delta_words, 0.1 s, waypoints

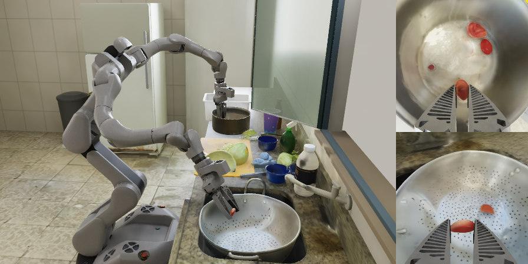R 137 775 1195, 53 78 -33, -53 0 -85, 53. L 157 700 2173, 6 100 -7, -61 -2 -79, 27. Camera 920, 0 34 94, 100 0 0

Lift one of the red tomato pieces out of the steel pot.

R right 26 down 17 near 5 tipnear 1 tipright 2 close 1 L up 18 near 1 tipnear 2 open 1
